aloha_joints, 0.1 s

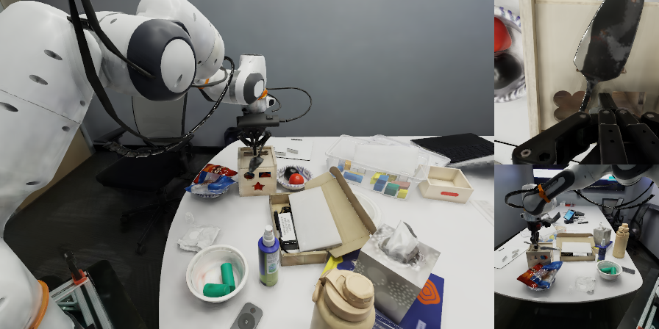R joints 13 46 8 -78 -6 125 -27, 702 242 143, 1 2 -100, -74 67 0, 0. Camera 134 -337 602, 57 63 -54, 72 -69 -5
[0.225, 0.796, 0.141, -1.353, -0.110, 2.175, -0.466, 0.00]

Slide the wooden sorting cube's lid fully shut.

[0.236, 0.814, 0.134, -1.302, -0.116, 2.117, -0.459, 0.00]
